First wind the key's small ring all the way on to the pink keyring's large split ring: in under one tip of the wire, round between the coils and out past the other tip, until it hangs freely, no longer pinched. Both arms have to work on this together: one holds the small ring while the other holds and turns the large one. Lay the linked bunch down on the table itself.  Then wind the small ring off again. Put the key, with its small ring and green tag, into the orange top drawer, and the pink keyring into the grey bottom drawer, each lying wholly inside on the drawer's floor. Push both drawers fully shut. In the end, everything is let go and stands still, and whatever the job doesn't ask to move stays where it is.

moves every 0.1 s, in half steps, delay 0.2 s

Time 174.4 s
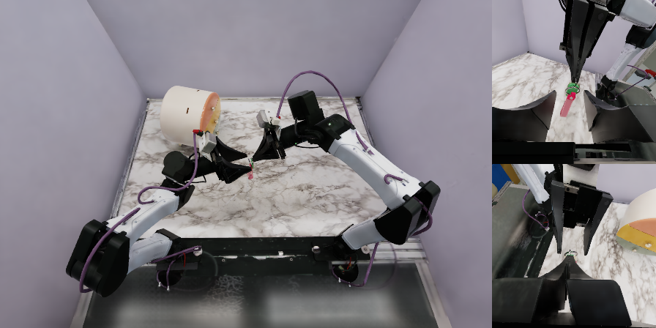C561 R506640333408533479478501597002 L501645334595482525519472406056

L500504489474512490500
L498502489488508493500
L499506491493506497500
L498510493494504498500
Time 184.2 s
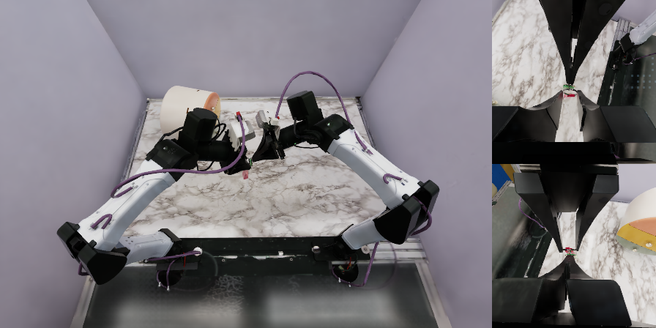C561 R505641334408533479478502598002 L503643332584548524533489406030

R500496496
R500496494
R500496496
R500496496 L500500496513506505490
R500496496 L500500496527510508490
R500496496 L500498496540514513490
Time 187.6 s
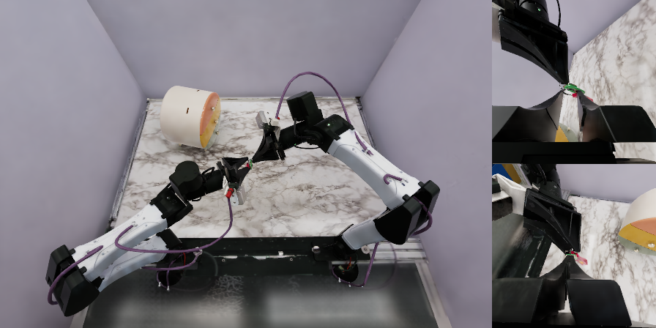C561 R506641333408533478477503597002 L503646331593504537520579442030

L503494499
L503494499
L503494499
L503494499
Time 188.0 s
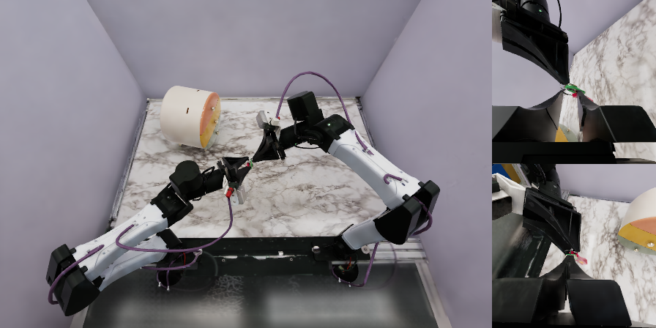C561 R506641333408533478478503597002 L503646331593503537521579442030

L503494499
L503494499
L503494499
L501494498
L500496500
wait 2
L500500500500500500514
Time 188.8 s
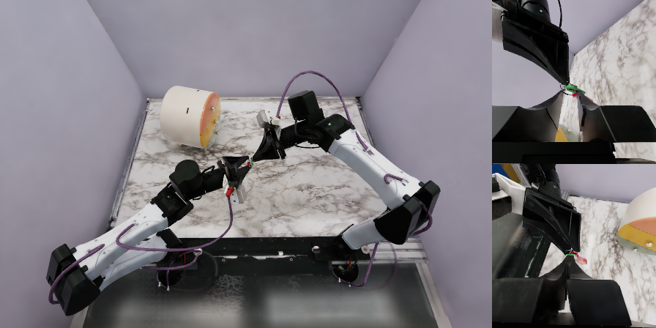C561 R506640333408533479478502598002 L503646331593503537521579442030

hold
hold
L497504503500496500489
L497506503500496500488
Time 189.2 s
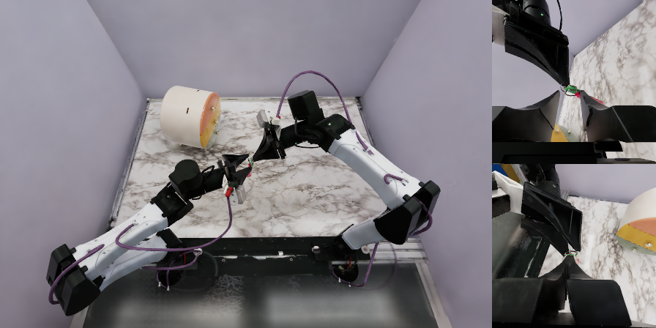C561 R506640333408533479478502598002 L504645331593502536520579442042

L496506505500496500491
L496506505
L497506503
L497508503
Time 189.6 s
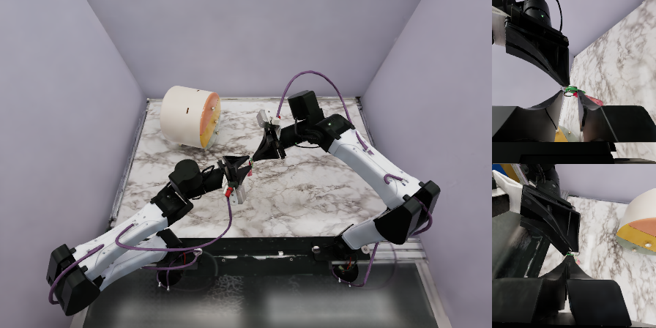C561 R506640334408533479478502598002 L504645331594502535520579442031

L497508503499498502509
L496508500499498502509
L490510498494498500515
L486510497487500495509
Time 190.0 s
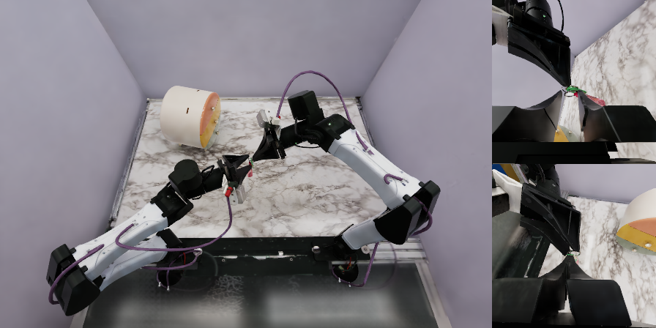C561 R506640334408533479478502598002 L504644331593501536521579443036

L482510495474500490514
L482510495464502487509
L491510495456506481506
L498514493448510478500
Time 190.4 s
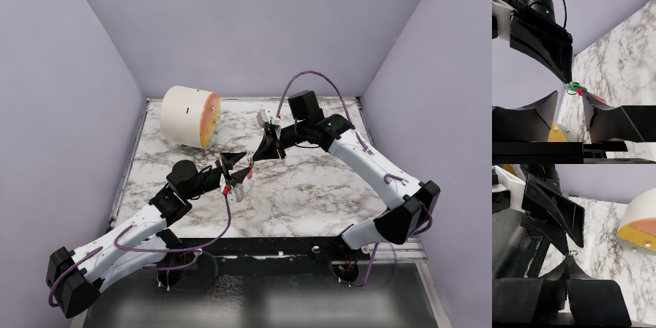C561 R506640334408533479478502598002 L502644331592500538525576439053

L504512491445514475500
L505512491444516472500
L507512492445518471500
L508512490445518471500
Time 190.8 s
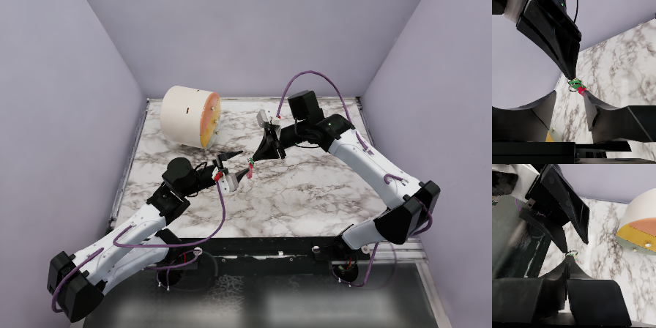C561 R506640334408533479478502598002 L500644332592498538532558425056

L509510488445520471500
L509506488447520471500
L506504489447520471500
L506504489446520473500
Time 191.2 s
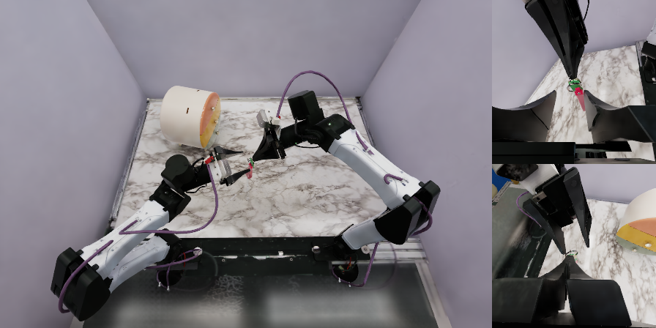C561 R506640334408533479478502598002 L500645333593494535535533412056

L506504489446522473500
L506504489446522473500
L504504489446522473500
L504504489446524473500
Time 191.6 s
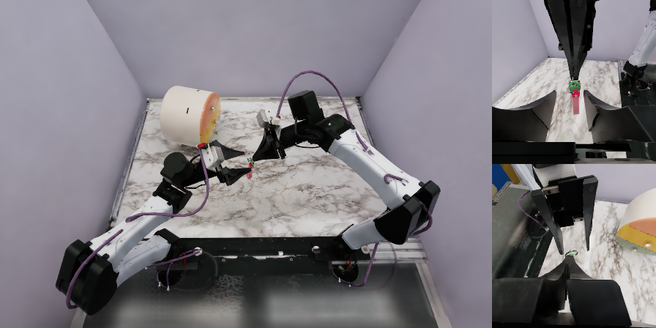C561 R506640334408533479478502598002 L501645333594489532532506406056

L502500490446524473500
L502500490445524475500
L502500490447524476500
L502498490447524476500
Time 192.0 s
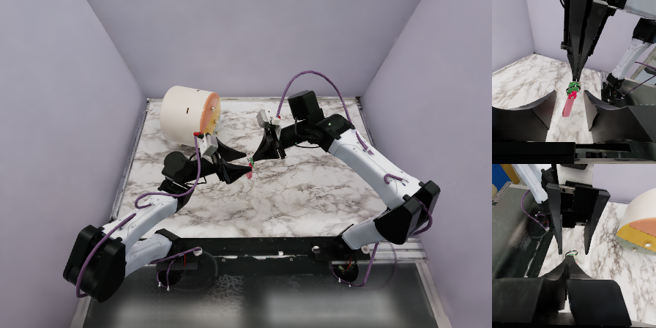C561 R506640334408533479478502598002 L501646334595484528524478405056

L500500489461520483500
L498500489476514491500
L498500489489508496500
L499502491494506500500
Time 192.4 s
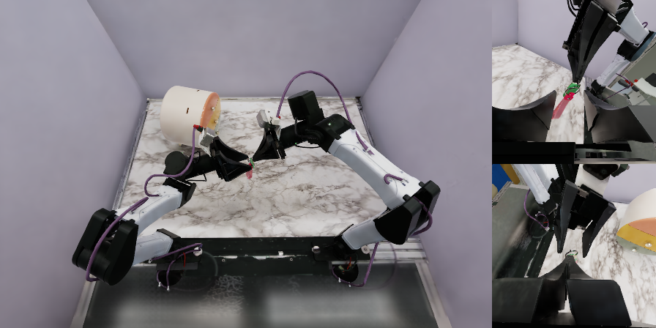C561 R506640333408533479478502598002 L502645334595479524512455411056

L498508495496504500500
L500510496495504502500
L499510497
L500510500
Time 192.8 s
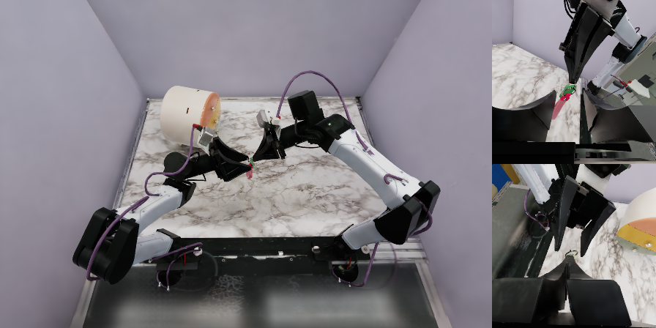C561 R506640333408533479478502598002 L502644333595478522509453412056

L499508502
L499508502
L499506502
L501506503
